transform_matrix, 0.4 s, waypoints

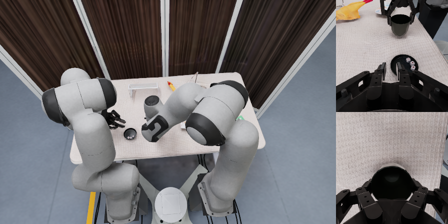R 321 56 61, 0 -1 -100, -100 0 0, 71. L 381 263 78, -8 -78 -61, -99 11 0, 22. Camera -192 21 1113, 52 -4 -85, -7 -100 0
right matrix: 0.000 -1.000 -0.004 0.321 -1.000 0.000 -0.012 0.056 0.012 0.004 -1.000 0.061; gripper: 0.071
left matrix: -0.071 -0.994 -0.085 0.381 -0.610 0.111 -0.784 0.263 0.789 -0.004 -0.614 0.078; gripper: 0.022

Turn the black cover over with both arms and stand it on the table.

right matrix: 0.002 -1.000 -0.002 0.322 -1.000 -0.002 -0.007 0.058 0.007 0.002 -1.000 0.057; gripper: 0.032
left matrix: -0.072 -0.994 -0.086 0.381 -0.615 0.112 -0.780 0.262 0.785 -0.003 -0.619 0.079
